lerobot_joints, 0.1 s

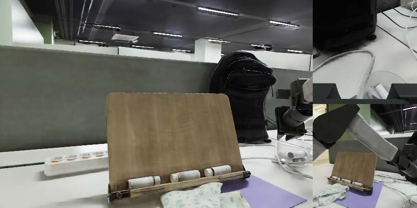R joints -42 137 103 5 -6 -3, 485 -418 91, 71 -51 -49, -58 -81 0, 26. Camera -9 322 281, 91 -41 -10, -40 -91 3
{"j1.pos": -42.1, "j2.pos": 137.4, "j3.pos": 103.0, "j4.pos": 4.9, "j5.pos": -5.6, "j6.pos": -3.0, "grip.pos": 35}

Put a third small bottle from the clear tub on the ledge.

{"j1.pos": -41.3, "j2.pos": 137.6, "j3.pos": 103.1, "j4.pos": 6.5, "j5.pos": -5.8, "j6.pos": -3.2, "grip.pos": 35}
